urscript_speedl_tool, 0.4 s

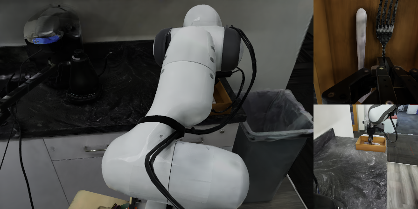R 226 745 1012, 0 100 0, -99 0 -11, 7. Camera 976, 0 63 78, 100 0 0

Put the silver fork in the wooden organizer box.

speedl(in_tool([-0.002, 0.000, 0.000, 0.00, 0.00, 0.00]), a=5)
rq_move(255)
